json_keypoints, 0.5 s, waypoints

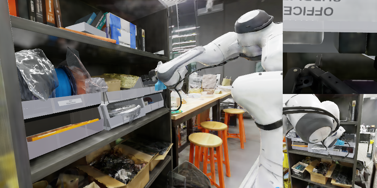R 721 -57 611, 93 29 -23, -29 96 1, 88. Camera -25 541 624, 76 -64 -11, -65 -76 -5
{"arm": {"points": [609.4, -91.9, 638.6, 736.8, -108.8, 610.7, 705.2, -5.8, 612.0]}}

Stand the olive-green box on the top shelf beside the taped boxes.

{"arm": {"points": [648.6, -77.6, 647.2, 774.9, -99.7, 618.2, 747.6, 4.2, 619.2]}}
